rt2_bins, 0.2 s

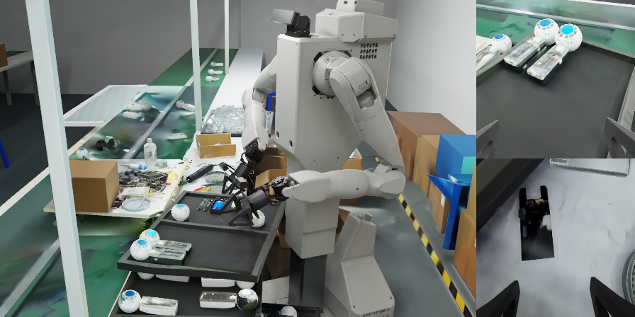R 313 -168 52, 64 7 -77, 5 -100 -5, 62. L 455 241 163, 93 -2 -36, -3 -100 -1, 89. Camera 936 1632 907, -33 -88 -34, -94 35 0

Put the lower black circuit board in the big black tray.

0 135 136 121 128 119 134 78 128 128 128 128 128 128 2
